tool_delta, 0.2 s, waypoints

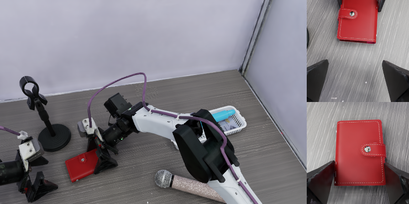R -190 721 415, -79 45 -42, -46 3 89, 75. L -301 689 354, 72 51 48, 54 2 -84, 90. Camera 741, 0 73 68, 100 -1 0

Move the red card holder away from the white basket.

R505494507505505498495 L496508507498500497501
